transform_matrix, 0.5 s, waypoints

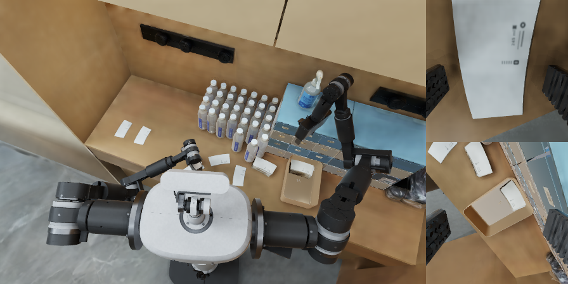R 424 -418 359, -4 1 -100, 67 -74 -3, 80. L 382 82 22, 0 0 -100, -79 -62 0, 80. Camera -155 -48 1346, 47 2 -88, 7 -100 1
right matrix: 0.739 0.672 -0.044 0.424 0.673 -0.740 0.007 -0.418 -0.028 -0.035 -0.999 0.359; gripper: 0.080
left matrix: 0.618 -0.786 -0.001 0.382 -0.786 -0.618 0.002 0.082 -0.002 -0.001 -1.000 0.022; gripper: 0.080

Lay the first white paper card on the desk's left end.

right matrix: 0.739 0.672 -0.044 0.423 0.673 -0.740 0.007 -0.419 -0.028 -0.035 -0.999 0.358
left matrix: 0.622 -0.783 0.001 0.383 -0.783 -0.622 -0.003 0.082 0.002 0.001 -1.000 0.016
